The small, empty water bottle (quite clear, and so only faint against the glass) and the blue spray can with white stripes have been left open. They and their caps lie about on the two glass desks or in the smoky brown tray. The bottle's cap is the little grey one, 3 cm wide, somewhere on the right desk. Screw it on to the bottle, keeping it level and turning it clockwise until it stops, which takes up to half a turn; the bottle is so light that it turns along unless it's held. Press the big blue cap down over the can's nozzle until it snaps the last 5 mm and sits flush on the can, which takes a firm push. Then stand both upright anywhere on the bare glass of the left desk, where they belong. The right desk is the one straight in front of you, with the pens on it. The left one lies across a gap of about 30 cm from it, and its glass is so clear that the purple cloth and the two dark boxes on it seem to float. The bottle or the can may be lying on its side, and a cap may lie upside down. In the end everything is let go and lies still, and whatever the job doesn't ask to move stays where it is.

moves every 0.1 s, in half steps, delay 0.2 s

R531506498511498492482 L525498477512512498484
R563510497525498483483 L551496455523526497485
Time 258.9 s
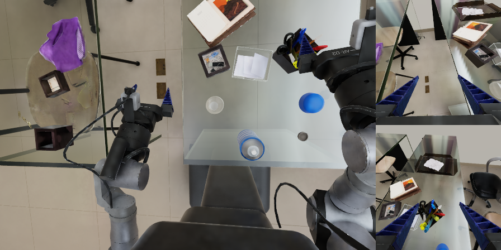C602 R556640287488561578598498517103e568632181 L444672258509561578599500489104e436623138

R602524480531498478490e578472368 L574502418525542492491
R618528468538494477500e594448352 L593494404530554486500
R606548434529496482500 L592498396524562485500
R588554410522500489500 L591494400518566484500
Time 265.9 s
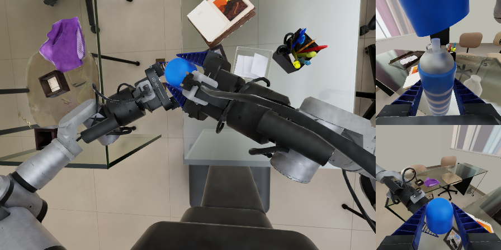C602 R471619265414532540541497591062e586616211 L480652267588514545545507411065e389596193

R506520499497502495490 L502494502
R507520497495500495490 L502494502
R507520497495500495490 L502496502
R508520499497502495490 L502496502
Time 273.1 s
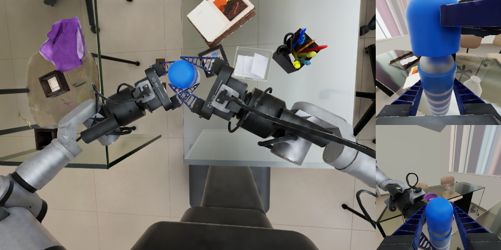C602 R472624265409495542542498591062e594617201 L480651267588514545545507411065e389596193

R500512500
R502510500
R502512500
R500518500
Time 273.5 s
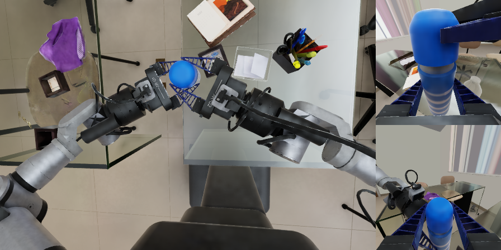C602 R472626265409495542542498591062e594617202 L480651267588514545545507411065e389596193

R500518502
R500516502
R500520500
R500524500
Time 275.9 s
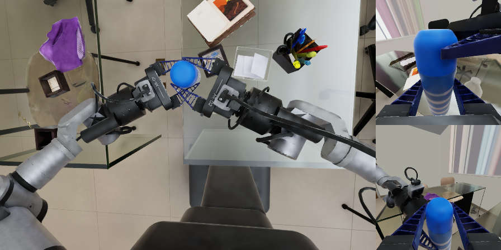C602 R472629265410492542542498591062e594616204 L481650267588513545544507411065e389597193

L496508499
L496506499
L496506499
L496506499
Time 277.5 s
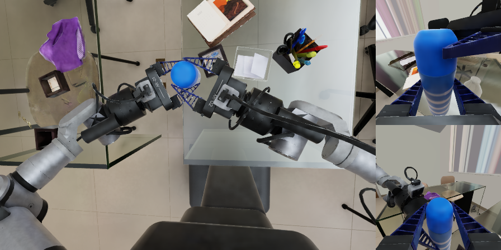C602 R472629265409494542542499591072e594616203 L480651267588514545545507411065e389597193

L505496497
L505496497
L504498499
R528502486
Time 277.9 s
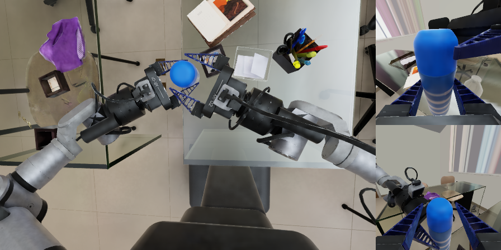C602 R472629265409493542542499591083e595615203 L480651267588514545545507411065e389596193

R556504474
R584526462497498492500 L470502514496490497490
R598542453497494481500 L440502526494482497490
R600562454494492471500 L402508532494470497490
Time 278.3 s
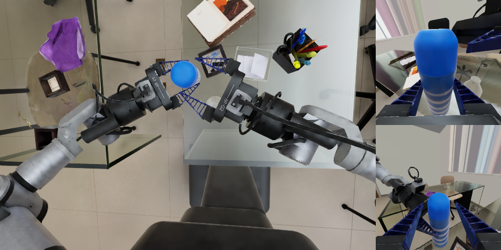C602 R480630261409494542542499591083e601611201 L480651267588513546546506411065e389597192

R591570455493490465500 L382508534495464495490
R591572458492490460500 L370514520497460495490
R593574459492490458500 L367510509499460496490
R593572457492490458500 L369512495499458496490
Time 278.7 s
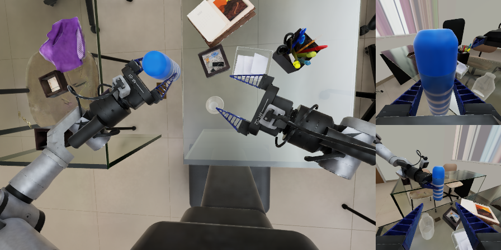C602 R501643252408516537536495593083e615593199 L460652274576512564564501423065e387596184

R593572457490492458500 L368510489500456498490
R593570455490494456500 L371510482501454496490
R596568453488494454500 L374506480500454498490
R598562451486496454500 L372506478500452500490
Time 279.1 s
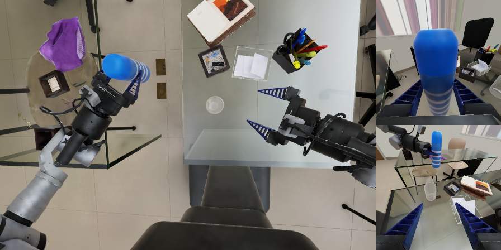C602 R521659243416546529529492595083e621577199 L433654273553510584585499447065e386596169

R600556452487496452500 L372506476500450500490
R601546444483496449500 L372508474500448500490
R602536440481496447500 L372506474500448500490
R591520444483494451500 L373506472500448500490
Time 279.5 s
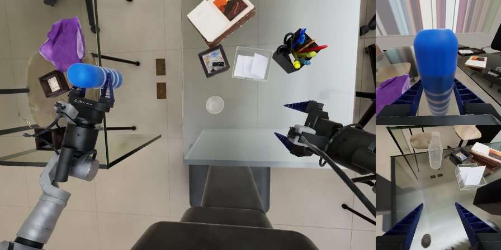C602 R542672232438575520523493597083e623566199 L406655269520509597598499480065e391599153

R580508447482494455500 L373506472498448502490
R558502462487496466500 L388512476498456502490
R538498473491496477500 L404514478500462500490
R518498488497498490500 L445530488500478500490
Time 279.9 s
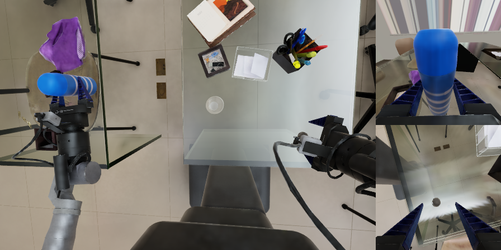C602 R561677221467594507518499598083e623560200 L380657264484510598599500517065e402607143

L482540497500492500490
L500528502
L502510500
hold
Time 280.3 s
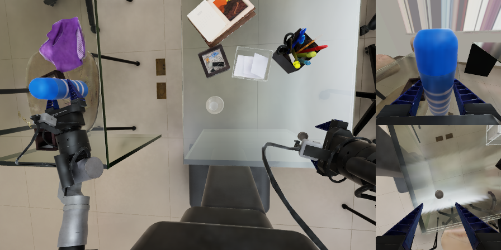C602 R564677218474596505517500599083e622560200 L370663261470510595595500530065e408613143

hold
L502504502
L502508502
L502510500
L502510500
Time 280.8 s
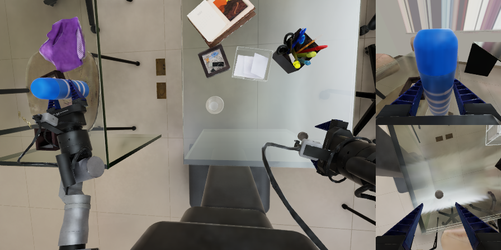C602 R564677218474596505517500599083e622560200 L370664261470510595595500530065e408614144

L502512502
L500510502
L500510502
L500510502
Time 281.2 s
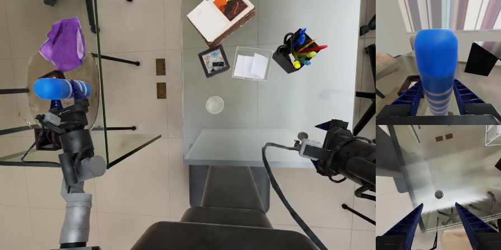C602 R564677218474596505517499599083e622560200 L370666261470510595595500530065e408614145

L502510500
L502516498
L500500500500500500490
hold
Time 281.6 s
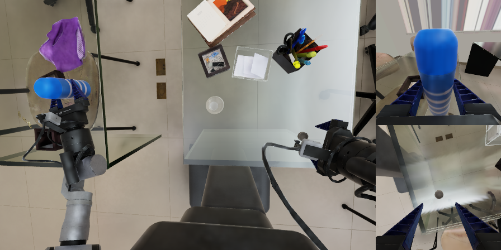C602 R564677218474596505517499599083e622560200 L370666262470509595595500530065e407615146

hold
hold
hold
R496516501500500500467 L500502500500500500523
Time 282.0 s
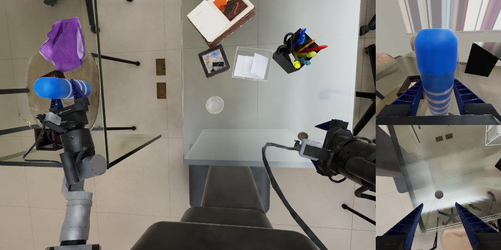C602 R564677218474596505517499599083e622560200 L370666262470509595595500530065e407615146

R492530503500500500467 L500502500500500500523
R490540503498500500479 L504500488500500500519
R490544503 L507500477
R492540503 L515498454
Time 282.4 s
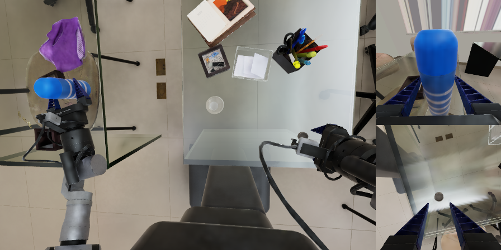C602 R563680219474596505517500599052e622563202 L370666262470509595595500530085e408614145

R494534501 L521496438
R498522502 L521498436
R498514500 L520498442
R498506500 L513500467
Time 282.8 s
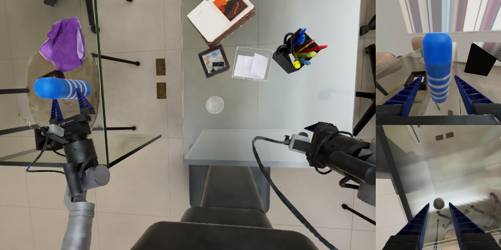C602 R561688219474596505517500598050e620570205 L373665252470509595595500531087e409612139

L506502489
hold
hold
hold
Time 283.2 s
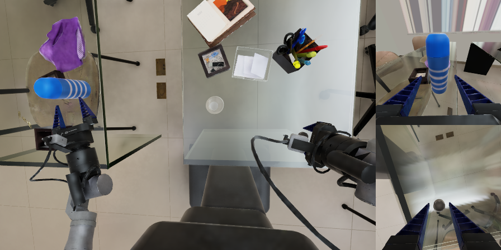C602 R561689219474596505517500598050e620571205 L374665247470509595595500531087e411609135

hold
R500502500500500500460
R502502500500500500460
R502500500500500500464
R500500500500500500473
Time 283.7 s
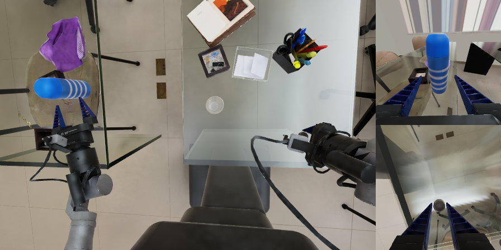C602 R561689219474596505517500598032e620572205 L375665247470509595595500530087e411609135

R500500500500500500473
R500500500500500500473
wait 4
R493468503503500507490 L530500486496510485464
R485436506504502513490 L561498470492522471464
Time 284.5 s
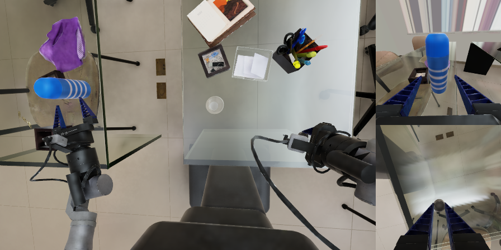C602 R561689219474596505517500598028e620571204 L375665246470509595595500530087e410608134

R449434519513506538490 L594496461486534458477
R417448530519508561490 L617492460483542447495
R414456522516508569490 L628486468482544445500
R410454519512504570490 L627484474477544446500
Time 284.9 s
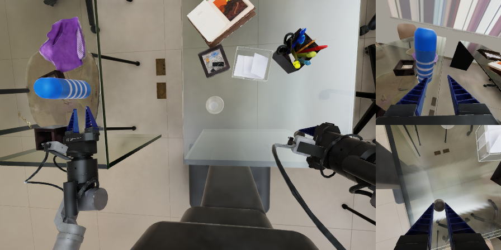C602 R553678222455588512520497598028e623565200 L389664241491520598596476514051e401596132

R403444512506498570490 L628480478475544446500
R398436508504494569490 L628476480475544446500
R396428507498486570490 L632468485473542448500
R396424505492480570490 L631464487473542450500
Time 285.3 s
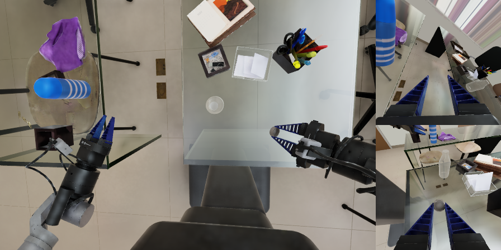C602 R532666226417552518522501597028e622569200 L415661235532531590579439493051e386578144

R400420510493472566490e450584553 L631458487471542449500
R402420510491468563490e436590553 L629454486469540449500
R413426514490470555490 L629448486471538451500
R424434511491472547490 L628446484470538453500
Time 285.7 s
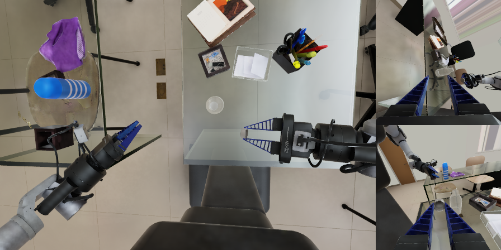C602 R510649226400504501502515599028e613585211 L443653231568529567546412491051e380572161

R446452508493478533490 L625444486468540455500
R461468506497484522490 L627442486468540457500
R481486503499492510490 L614452492475532464500
R494494501 L602460496480526473500
